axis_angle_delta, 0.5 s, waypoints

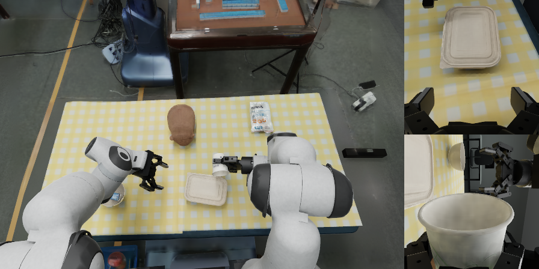R 443 -123 143, 16 98 -11, 3 10 99, 61. L 400 99 153, -14 -63 -77, -98 22 0, 85. Camera 79 -49 1147, 45 -2 -89, -7 -100 -1

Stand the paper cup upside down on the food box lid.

right position: -5.4 4.0 -0.1; rotation: -0.15 -0.99 0.05 61.3; gripper: 6.2
left position: 0.0 0.0 0.0; rotation: -0.01 -0.98 -0.19 0.1; gripper: 8.5
